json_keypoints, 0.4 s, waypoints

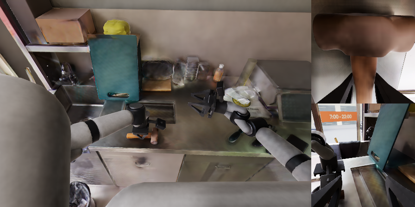R 531 -99 210, 35 94 0, 94 -35 1, 58. L 477 120 24, -2 0 -100, -100 4 2, 28. Base. Camera 65 63 660, 70 -1 -71, -1 -100 1
{"right": {"points": [489.0, -211.4, 209.7, 493.8, -85.3, 210.0, 567.3, -112.4, 210.4]}, "left": {"points": [480.1, 120.1, 144.1, 453.6, 121.2, 24.7, 501.2, 119.0, 23.6]}, "base": [0.0, 0.0, 0.000]}

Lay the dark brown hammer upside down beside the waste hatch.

{"right": {"points": [488.6, -212.2, 209.0, 493.1, -85.8, 209.1, 567.7, -113.6, 209.3]}, "left": {"points": [483.7, 119.4, 138.7, 472.9, 119.7, 18.7, 492.8, 118.7, 18.6]}, "base": [-0.1, 0.1, 0.000]}
